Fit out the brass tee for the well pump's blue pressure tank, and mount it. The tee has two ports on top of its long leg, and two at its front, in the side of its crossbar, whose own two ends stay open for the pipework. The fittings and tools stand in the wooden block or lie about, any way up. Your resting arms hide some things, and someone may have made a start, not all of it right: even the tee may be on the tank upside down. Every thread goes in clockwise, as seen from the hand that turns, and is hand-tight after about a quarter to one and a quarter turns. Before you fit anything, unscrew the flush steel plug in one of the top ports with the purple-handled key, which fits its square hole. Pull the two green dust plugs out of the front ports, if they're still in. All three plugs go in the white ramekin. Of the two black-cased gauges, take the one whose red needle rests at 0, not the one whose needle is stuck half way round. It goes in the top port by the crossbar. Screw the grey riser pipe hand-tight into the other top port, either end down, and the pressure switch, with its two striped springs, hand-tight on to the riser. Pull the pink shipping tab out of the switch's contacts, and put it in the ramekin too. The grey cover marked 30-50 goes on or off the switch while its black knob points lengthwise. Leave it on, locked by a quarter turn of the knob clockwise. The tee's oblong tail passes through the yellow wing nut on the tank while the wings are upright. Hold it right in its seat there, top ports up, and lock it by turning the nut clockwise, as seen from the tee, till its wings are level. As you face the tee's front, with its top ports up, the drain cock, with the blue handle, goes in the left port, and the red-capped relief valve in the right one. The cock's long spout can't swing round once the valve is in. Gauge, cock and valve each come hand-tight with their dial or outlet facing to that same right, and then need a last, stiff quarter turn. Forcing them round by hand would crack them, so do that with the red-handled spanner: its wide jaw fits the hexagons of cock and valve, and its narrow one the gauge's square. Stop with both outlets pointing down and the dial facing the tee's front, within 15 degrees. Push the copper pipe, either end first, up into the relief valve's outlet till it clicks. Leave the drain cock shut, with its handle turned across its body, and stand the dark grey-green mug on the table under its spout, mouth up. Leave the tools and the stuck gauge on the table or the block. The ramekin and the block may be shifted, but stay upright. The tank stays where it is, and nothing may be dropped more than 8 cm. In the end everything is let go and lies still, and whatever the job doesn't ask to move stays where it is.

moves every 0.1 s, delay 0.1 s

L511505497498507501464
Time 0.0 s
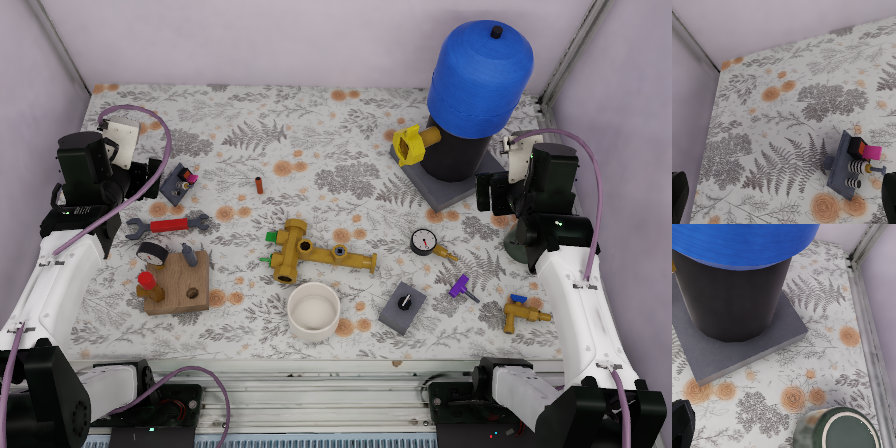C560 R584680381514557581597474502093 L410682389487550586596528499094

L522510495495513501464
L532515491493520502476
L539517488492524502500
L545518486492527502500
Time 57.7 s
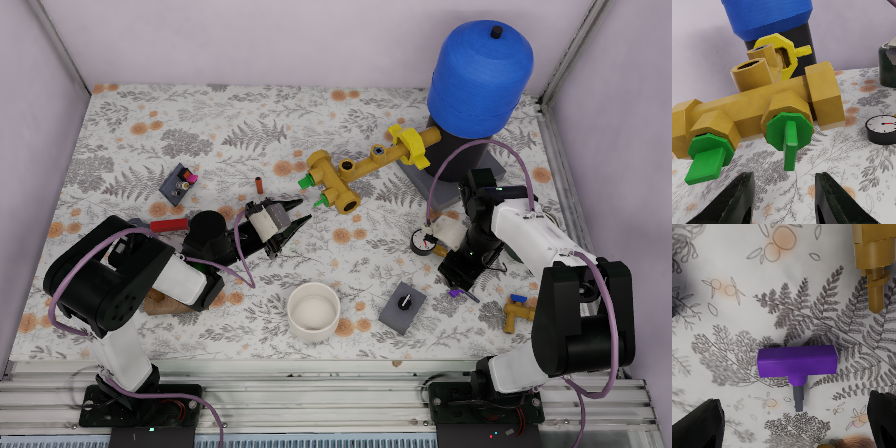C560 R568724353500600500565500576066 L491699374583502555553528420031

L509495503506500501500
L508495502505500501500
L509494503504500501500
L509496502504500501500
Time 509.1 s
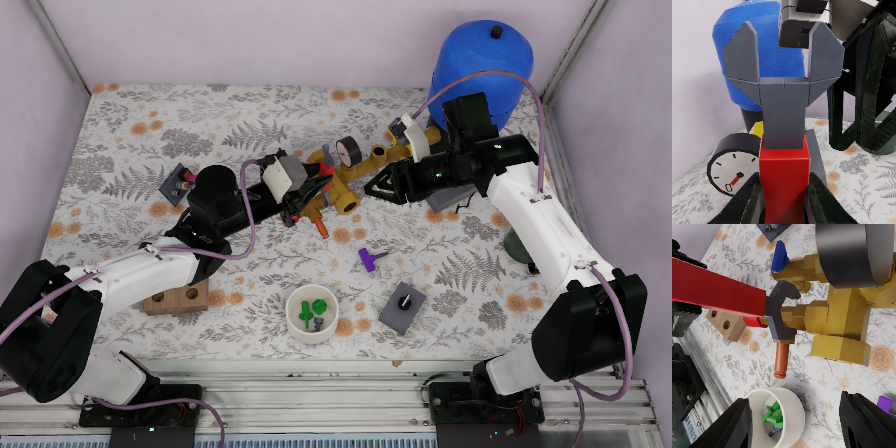C560 R520677371423562518558553562041 L500669374586499551551516415019

L499506499
L498505499
L498504498501501500490
L498504498
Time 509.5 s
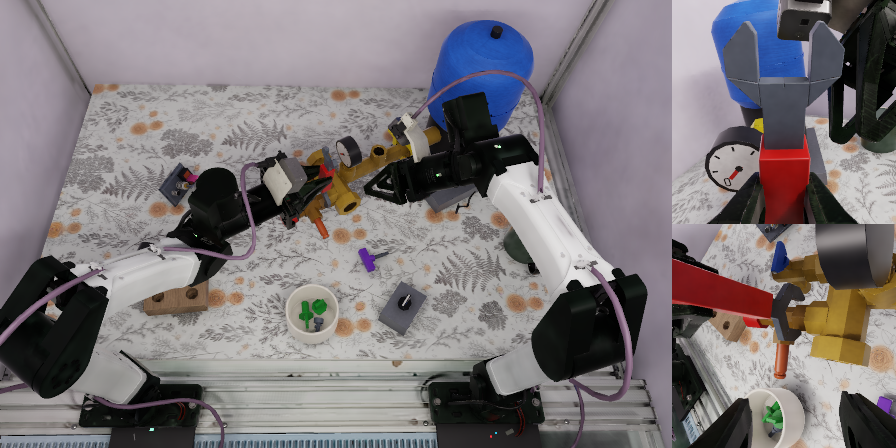C560 R520677371423561519558553562041 L500670374586499551551516415019

L499505499
L499506499
L499505499
L499504498
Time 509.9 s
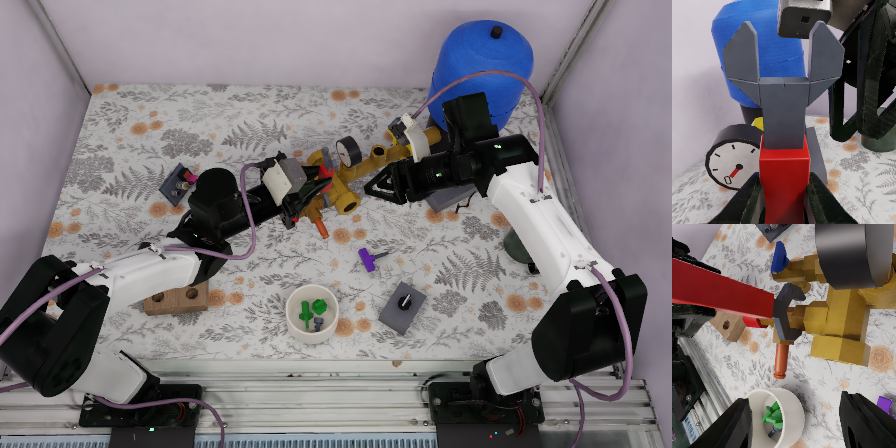C560 R520677371423562519558553562041 L500671374586499551550516415019

L498502498
L498502498
L498502498
L499502498
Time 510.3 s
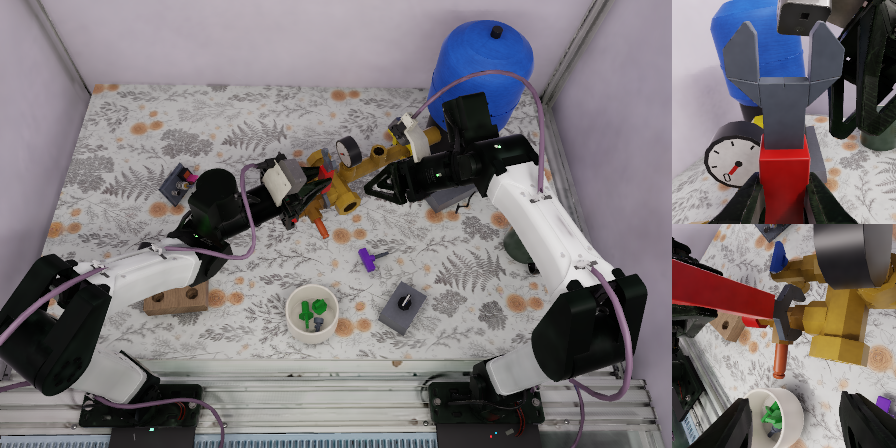C560 R520677371424562519558553562041 L500671374586499551550516415019

hold
hold
hold
hold
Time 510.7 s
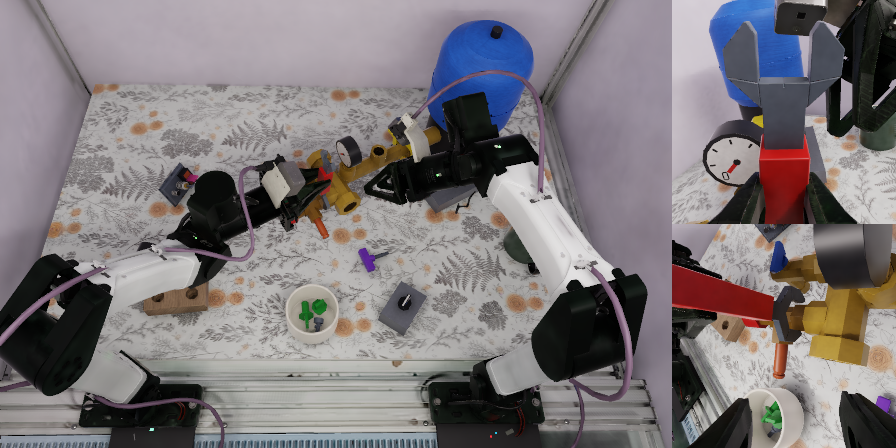C560 R520677371424562519558553562041 L500672374587498550550517415019

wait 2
L500503501
L500505501
L500507501
L499507502
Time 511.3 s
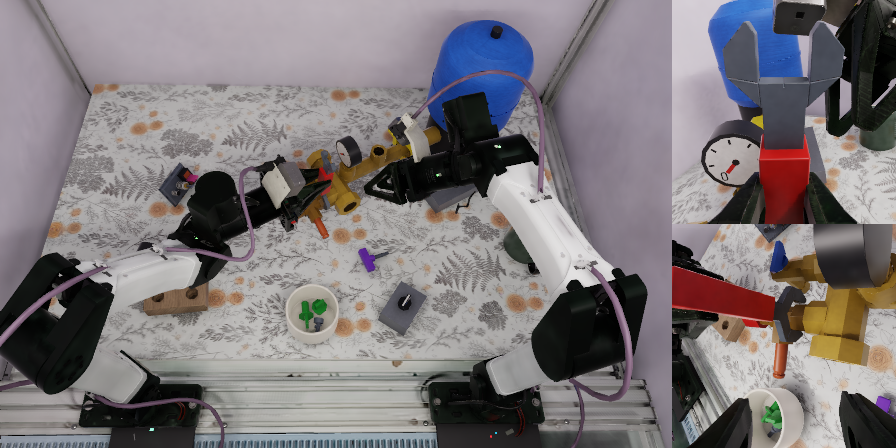C560 R520677371424562519558553562041 L500672374587498550549517415019

L499506502
L499504502501499499490
L500504501
L500504501
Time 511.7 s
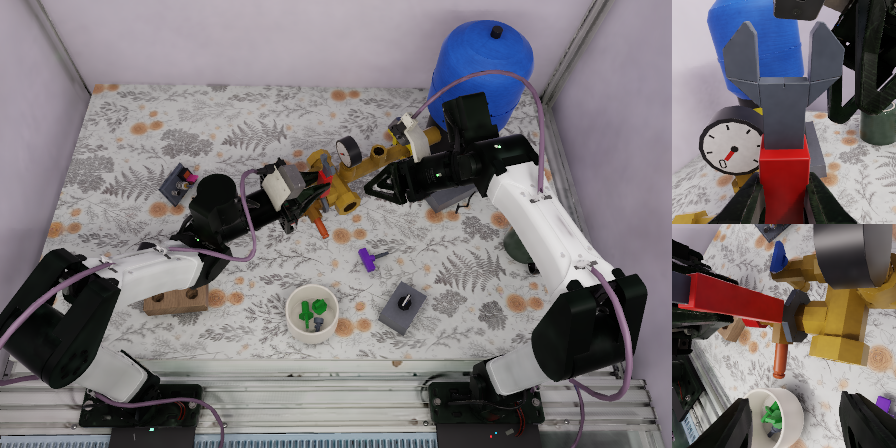C560 R520677371424562519558553562041 L500675374587499550550517415019

L499504501
L499504501500499500490
L499504501
L500503501
